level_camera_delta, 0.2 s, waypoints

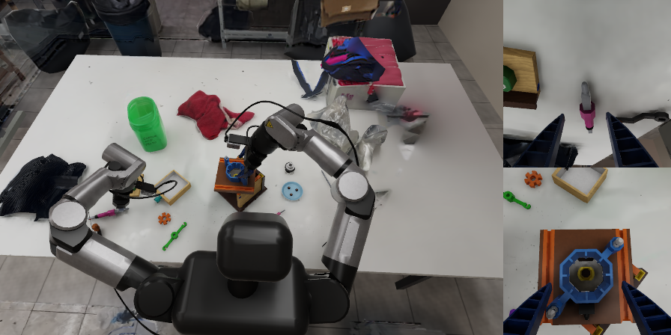R -42 853 571, -50 87 5, 8 -1 100, 80. L -513 990 486, -39 92 -10, 27 1 -96, 47. Camera 1051, 0 83 55, 100 0 0

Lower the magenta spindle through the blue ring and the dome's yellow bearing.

R500500500500500500501 L502502502499499501501
